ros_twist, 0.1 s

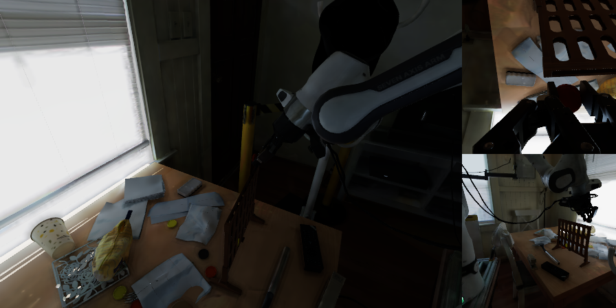R 614 130 280, 46 21 -86, -38 92 1, 32. Camera 288 590 642, 59 -61 -53, -71 -70 3

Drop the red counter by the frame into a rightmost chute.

twist: {linear: {x: 0.007, y: 0.000, z: -0.029}, angular: {x: -0.02, y: -0.02, z: 0.01}}
gripper: {position: 0.000}
